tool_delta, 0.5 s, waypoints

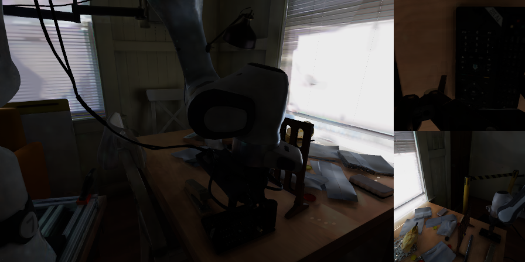R 106 355 411, -4 100 8, -44 -9 90, 88. Camera 392, 0 31 95, 100 0 0

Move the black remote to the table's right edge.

R504498485489500498500
